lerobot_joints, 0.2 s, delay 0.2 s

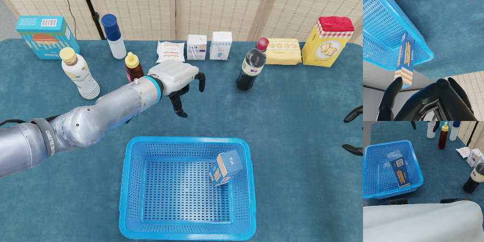R joints 6 -28 48 -111 -61 19 30, 410 -351 305, 19 76 -62, 97 -24 0, 53, tips -14 89 124, -27 133 142, -29 79 90, -40 82 72, -55 80 61. L joints -90 -62 -14 -83 -2 11 32, 494 -21 253, -32 -57 -76, 88 -48 -1, 73, tips 18 83 129, 34 143 140, 32 78 86, 43 81 68, 57 78 58. Camera 214 4 832, 37 0 -93, 4 -100 2
{"right_j1.pos": 6.5, "right_j2.pos": -28.4, "right_j3.pos": 47.6, "right_j4.pos": -111.4, "right_j5.pos": -61.1, "right_j6.pos": 18.7, "right_j7.pos": 30.1, "right_grip.pos": 52, "right_thumb_x.pos": -13.9, "right_thumb_y.pos": 89.0, "right_thumb_z.pos": 123.8, "right_index_x.pos": -26.6, "right_index_y.pos": 132.6, "right_index_z.pos": 142.2, "right_middle_x.pos": -29.4, "right_middle_y.pos": 79.0, "right_middle_z.pos": 90.4, "right_ring_x.pos": -40.2, "right_ring_y.pos": 81.7, "right_ring_z.pos": 72.0, "right_little_x.pos": -54.7, "right_little_y.pos": 79.7, "right_little_z.pos": 60.6, "left_j1.pos": -89.6, "left_j2.pos": -62.1, "left_j3.pos": -13.8, "left_j4.pos": -83.3, "left_j5.pos": -1.7, "left_j6.pos": 10.6, "left_j7.pos": 32.1, "left_grip.pos": 71, "left_thumb_x.pos": 18.2, "left_thumb_y.pos": 82.9, "left_thumb_z.pos": 129.5, "left_index_x.pos": 33.9, "left_index_y.pos": 143.2, "left_index_z.pos": 139.7, "left_middle_x.pos": 32.1, "left_middle_y.pos": 78.1, "left_middle_z.pos": 86.1, "left_ring_x.pos": 42.6, "left_ring_y.pos": 80.7, "left_ring_z.pos": 67.8, "left_little_x.pos": 57.4, "left_little_y.pos": 78.0, "left_little_z.pos": 57.7}

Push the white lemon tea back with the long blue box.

{"right_j1.pos": 6.5, "right_j2.pos": -28.4, "right_j3.pos": 47.6, "right_j4.pos": -111.4, "right_j5.pos": -61.1, "right_j6.pos": 18.7, "right_j7.pos": 30.1, "right_grip.pos": 56, "right_thumb_x.pos": -13.8, "right_thumb_y.pos": 89.2, "right_thumb_z.pos": 123.5, "right_index_x.pos": -26.6, "right_index_y.pos": 132.4, "right_index_z.pos": 142.2, "right_middle_x.pos": -29.4, "right_middle_y.pos": 79.0, "right_middle_z.pos": 90.4, "right_ring_x.pos": -40.2, "right_ring_y.pos": 81.7, "right_ring_z.pos": 72.0, "right_little_x.pos": -54.7, "right_little_y.pos": 79.7, "right_little_z.pos": 60.6, "left_j1.pos": -92.1, "left_j2.pos": -62.6, "left_j3.pos": -21.2, "left_j4.pos": -90.2, "left_j5.pos": 9.6, "left_j6.pos": 3.3, "left_j7.pos": 41.0, "left_grip.pos": 78, "left_thumb_x.pos": 18.1, "left_thumb_y.pos": 83.0, "left_thumb_z.pos": 129.4, "left_index_x.pos": 33.9, "left_index_y.pos": 143.1, "left_index_z.pos": 139.7, "left_middle_x.pos": 32.1, "left_middle_y.pos": 78.1, "left_middle_z.pos": 86.1, "left_ring_x.pos": 42.6, "left_ring_y.pos": 80.7, "left_ring_z.pos": 67.8, "left_little_x.pos": 57.4, "left_little_y.pos": 78.0, "left_little_z.pos": 57.7}
